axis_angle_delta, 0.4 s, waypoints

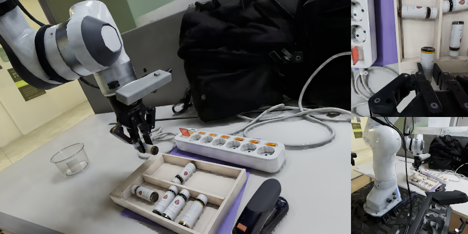R 475 30 98, 0 0 -100, -96 28 0, 23. Camera 94 -331 351, 79 50 -37, 41 -86 -30

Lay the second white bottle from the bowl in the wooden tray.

position: 0.0 -3.2 -1.7; rotation: 0.03 0.02 1.00 2.7; gripper: 0.0
